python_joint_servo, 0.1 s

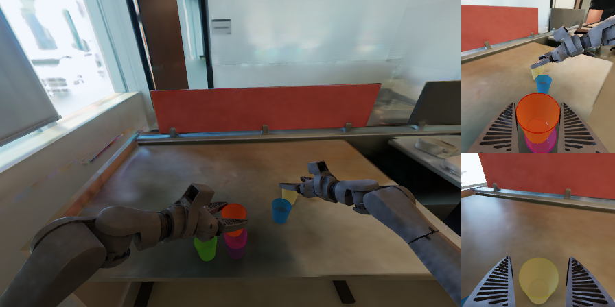R joints -41 -36 -9 -102 32 -44 10, 695 -228 118, 79 31 -53, 37 -93 0, 105. L joints 65 37 1 -151 -34 65 -15, 447 30 204, 58 -62 -53, -73 -68 -1, 84. Base. Camera 50 23 668, 85 2 -52, 1 -100 -2
right.servo_j([-0.721, -0.627, -0.157, -1.773, 0.565, -0.769, 0.169])
right.gripper.move(0.105)
left.servo_j([1.128, 0.651, 0.009, -2.638, -0.602, 1.131, -0.260])
left.gripper.move(0.084)
base.move(0.000, 0.000, 0.000)

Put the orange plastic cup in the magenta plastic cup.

right.gripper.move(0.106)
left.servo_j([1.141, 0.654, 0.009, -2.646, -0.613, 1.128, -0.253])
left.gripper.move(0.078)
